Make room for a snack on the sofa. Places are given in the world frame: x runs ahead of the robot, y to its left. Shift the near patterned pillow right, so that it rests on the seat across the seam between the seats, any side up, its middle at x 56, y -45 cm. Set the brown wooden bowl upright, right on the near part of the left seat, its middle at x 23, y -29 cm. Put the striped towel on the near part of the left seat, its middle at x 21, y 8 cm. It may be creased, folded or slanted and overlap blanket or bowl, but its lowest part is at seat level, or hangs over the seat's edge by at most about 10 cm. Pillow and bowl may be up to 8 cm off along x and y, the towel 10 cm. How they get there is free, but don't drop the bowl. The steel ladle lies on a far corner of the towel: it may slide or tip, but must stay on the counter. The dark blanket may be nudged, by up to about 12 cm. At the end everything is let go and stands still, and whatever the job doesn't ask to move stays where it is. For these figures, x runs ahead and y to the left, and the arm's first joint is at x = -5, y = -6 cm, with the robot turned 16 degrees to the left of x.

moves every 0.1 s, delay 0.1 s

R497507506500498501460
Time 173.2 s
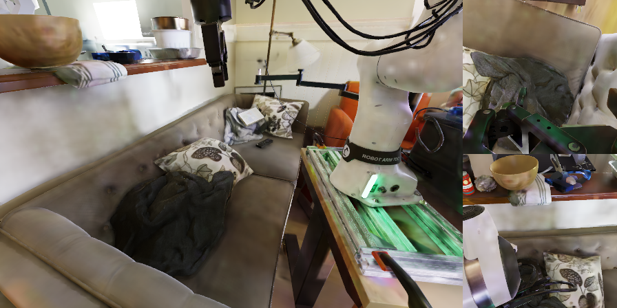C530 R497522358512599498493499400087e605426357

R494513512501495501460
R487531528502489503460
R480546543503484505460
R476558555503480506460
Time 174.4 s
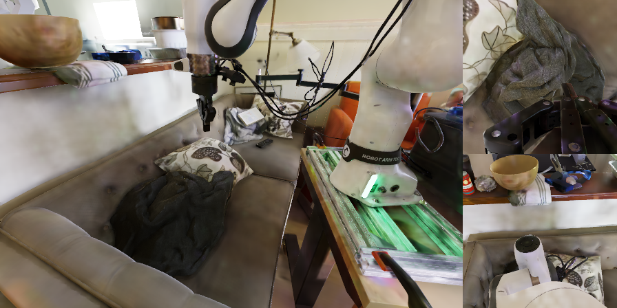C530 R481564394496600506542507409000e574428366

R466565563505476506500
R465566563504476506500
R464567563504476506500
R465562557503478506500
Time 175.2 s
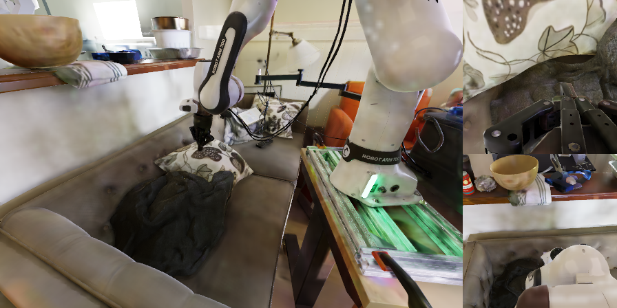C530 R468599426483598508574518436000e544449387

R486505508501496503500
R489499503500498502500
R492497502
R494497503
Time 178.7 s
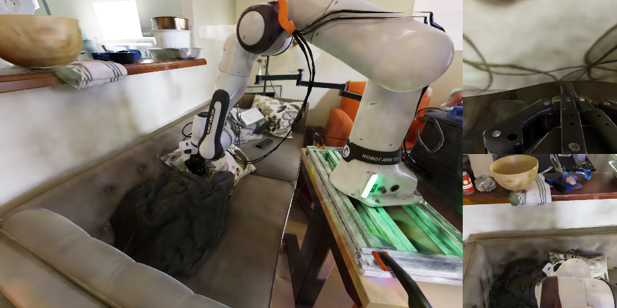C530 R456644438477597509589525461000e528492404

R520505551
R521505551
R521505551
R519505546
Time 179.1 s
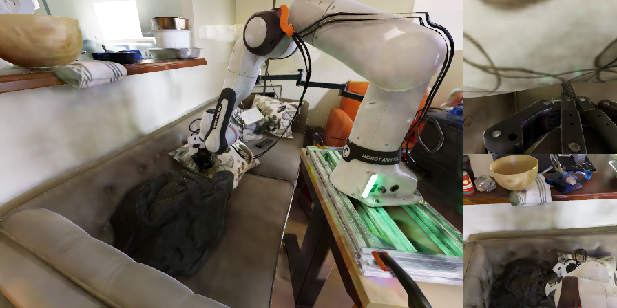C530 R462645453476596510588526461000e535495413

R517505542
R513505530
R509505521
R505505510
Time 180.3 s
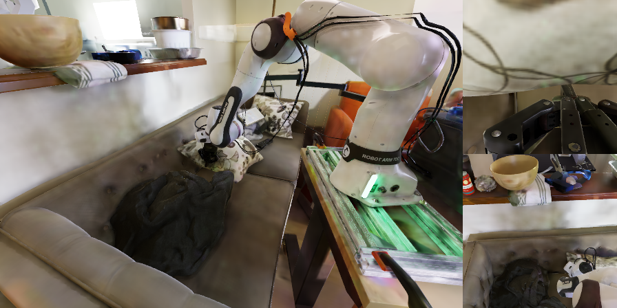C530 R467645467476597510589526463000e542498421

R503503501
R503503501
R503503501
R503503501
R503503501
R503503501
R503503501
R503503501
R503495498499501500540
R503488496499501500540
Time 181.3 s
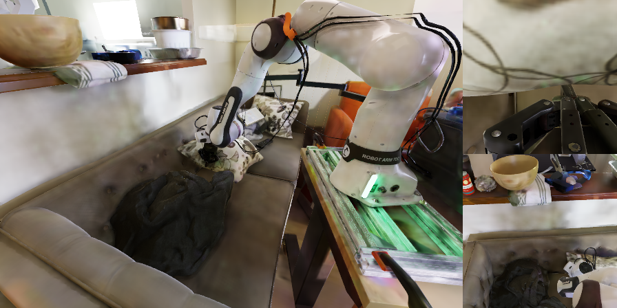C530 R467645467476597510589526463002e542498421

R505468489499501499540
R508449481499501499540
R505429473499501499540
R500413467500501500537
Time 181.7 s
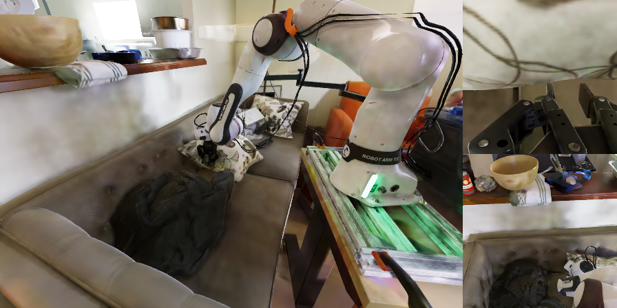C530 R466640467475596510589527463037e543493420

R492405462500500502528
R487403459500500502518
R482405458501500503508
R479407459501500503500
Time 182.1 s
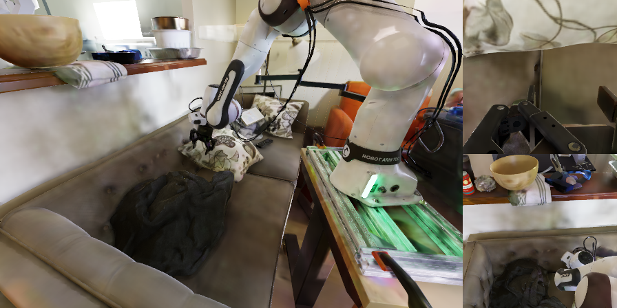C530 R459617461471595511588531465070e545476416

R477409460502500504500
R476410460502500504500
R475411461502500505500
R475412461501500505500
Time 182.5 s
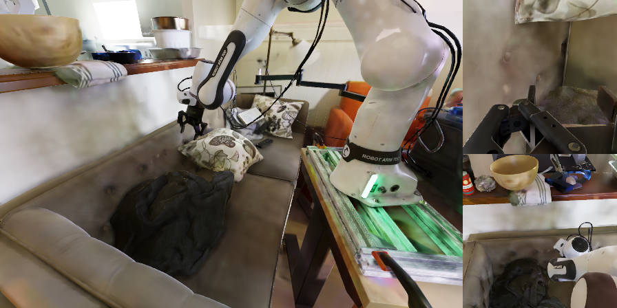C530 R449595454465593512587537467070e548462409

R475414462501500505500
R475415462501500505500
R475415463501500505500
R474416464501501506500
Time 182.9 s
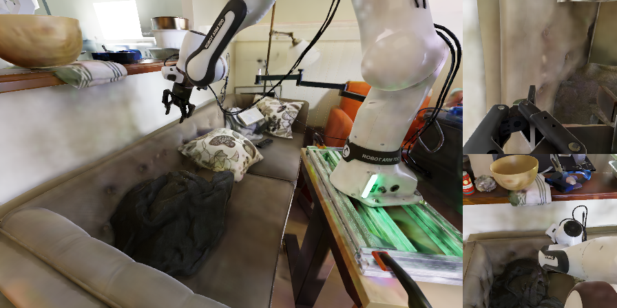C530 R436567446458590514585544471070e553450400

R472416465501501506500
R470416465501501506500
R468417464500500506500
R467417464500500506500
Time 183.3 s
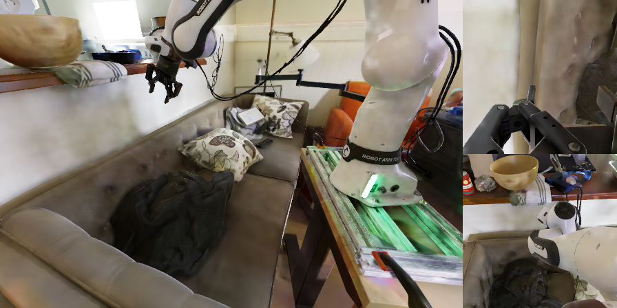C530 R426543439452586516582550474070e556443392

R466418464500500506500
R465418464500500507500
R464419463500500507500
R464419462500499507500
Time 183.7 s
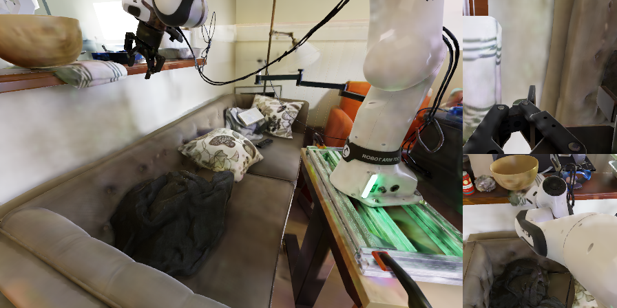C530 R415519432446582517579557477070e558440387

R463419462500499507500
R462419463499499507500
R461419463499499507500
R460419464500499507500
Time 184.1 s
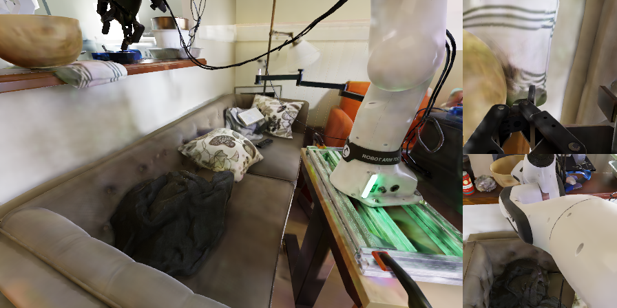C530 R404495425440578518575563480070e556439383

R461427466500499507500
R461436468500499506500
R468454474499499505500
R473468479499499504500
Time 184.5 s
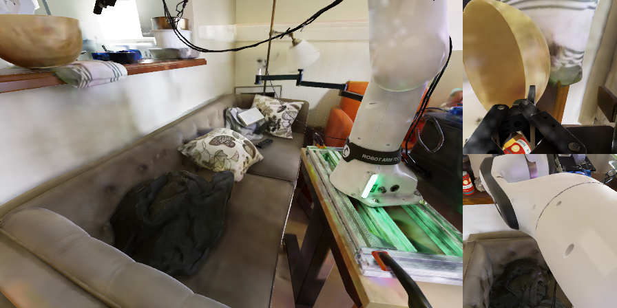C530 R395473418435574518572567482070e553441381

R481482484498500503500
R487491486
R491495485
R493496484
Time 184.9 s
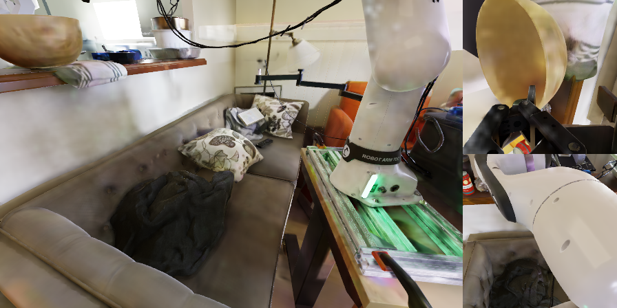C530 R391467418434573518570569482070e549443382

R495496483
R496495482
R497496484
R499497490
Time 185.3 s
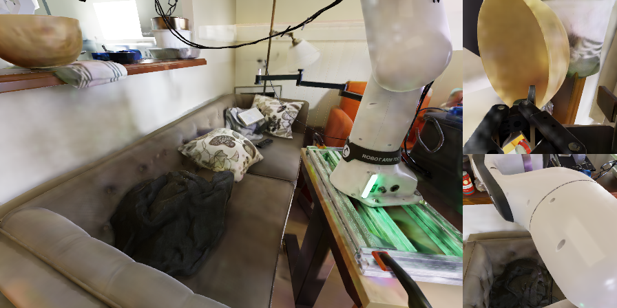C530 R389467415433572517570569481070e548444381

R501499497
R503500501
R503500502
R503500501
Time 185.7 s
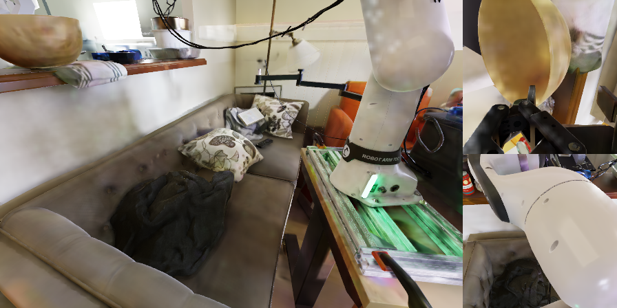C530 R389466413433572517570569481070e547444381

R502499499
R502499499
R502500499
R502500499
R502501499
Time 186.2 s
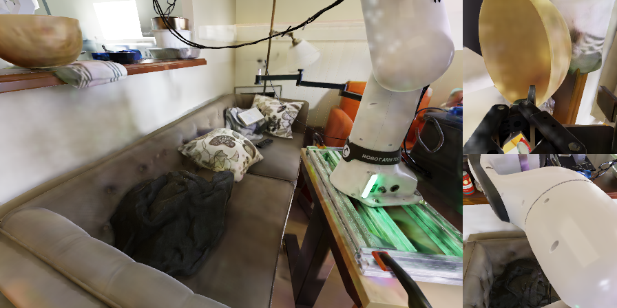C530 R389466414433572518569569481070e547444381

R502501499
R502502499
R498506500
R494509502
R485519506
R475529510
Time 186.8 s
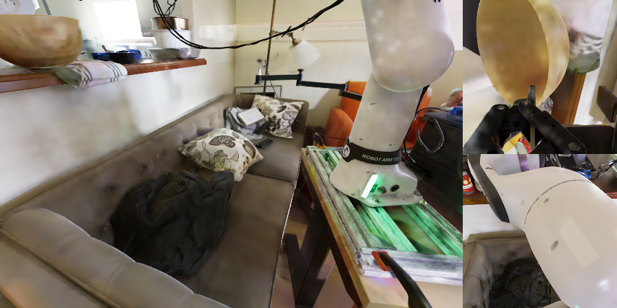C530 R389467414433572517570569481070e547444380

R464538513
R455541514
R451537514502500504500
R451533514503500505500
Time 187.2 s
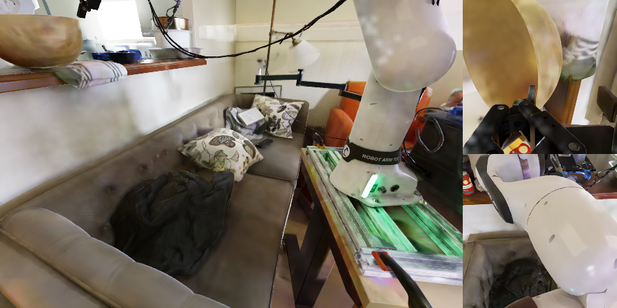C530 R384478416436575516572566479070e542450383

R455525512503500505500
R460520511502500505500
R467512509502500505500
R473508508502500504500
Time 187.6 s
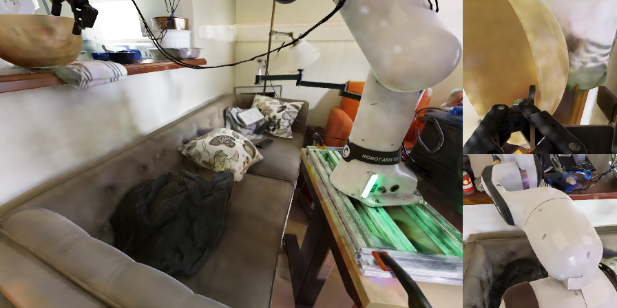C530 R376487418435574516571567480070e534459384

R480504507503500503500
R485502506503499502500
R489501505503499501500
R491501505503499501500
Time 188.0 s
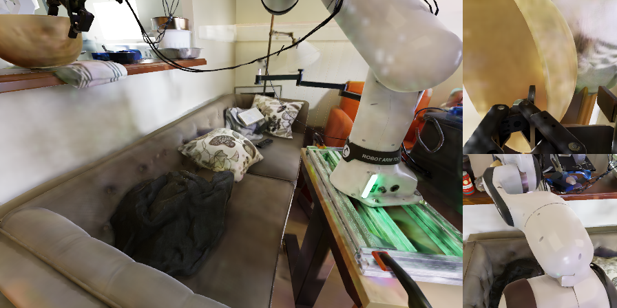C530 R372489419433573516570569479070e530464384

R492501504503499501500
R492502504503499501500
R493502503503499501500
R495499503
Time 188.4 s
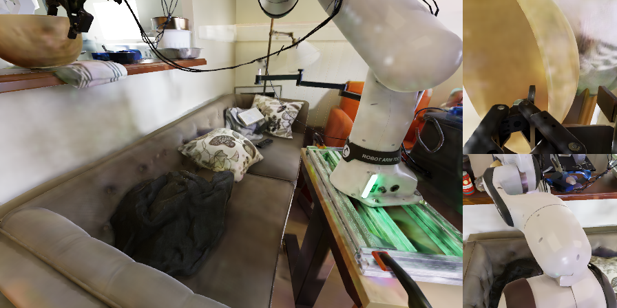C530 R371489420433573517570569480070e529466384

R497497503
R499495502
R500496501
R501498500
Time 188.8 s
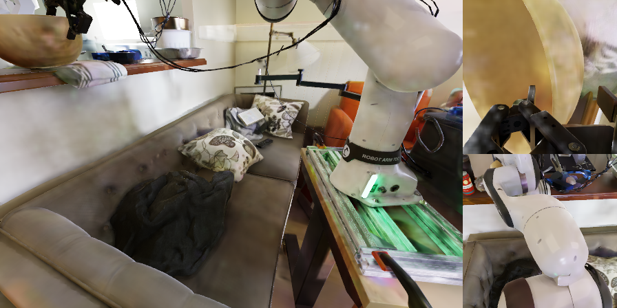C530 R369489420432572518569570481070e527468384

hold
hold
hold
hold
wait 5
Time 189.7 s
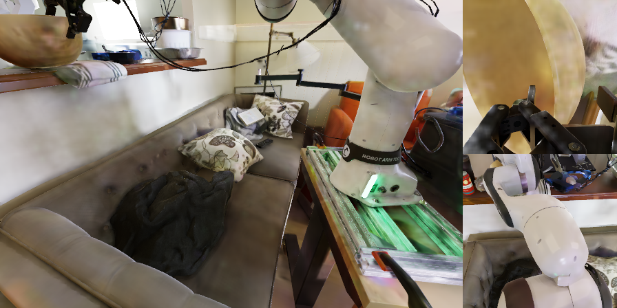C530 R369489420432571518569570481070e527468384

hold
hold
hold
hold
R501499500500500500460
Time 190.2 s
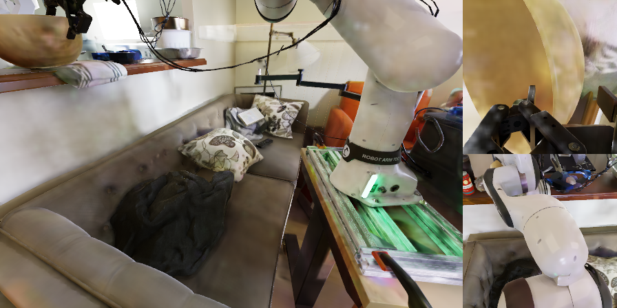C530 R369489420432572518569570481070e527468384

R501499500500500500460
R501499500500500500460
R501498500500500500460
R501499501500500500460
